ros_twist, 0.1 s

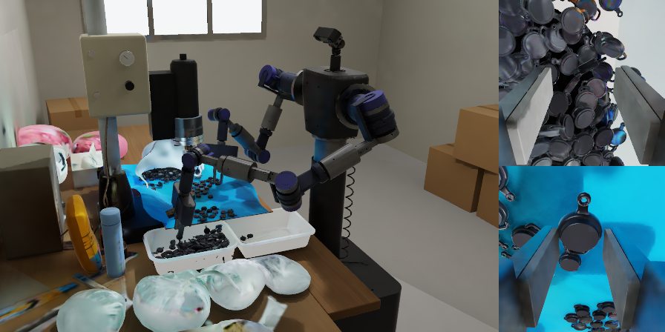R 412 -193 148, 21 29 -94, -82 57 -1, 25. L 669 162 119, 13 -23 -96, 6 -97 24, 36. Camera 935 1678 930, -32 -88 -34, -94 34 0

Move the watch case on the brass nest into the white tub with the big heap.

right_twist: {linear: {x: 0.000, y: 0.000, z: 0.000}, angular: {x: 0.00, y: 0.00, z: 0.00}}
right_gripper: {position: 0.014}
left_twist: {linear: {x: 0.004, y: -0.001, z: 0.056}, angular: {x: 0.00, y: 0.00, z: 0.00}}
left_gripper: {position: 0.035}
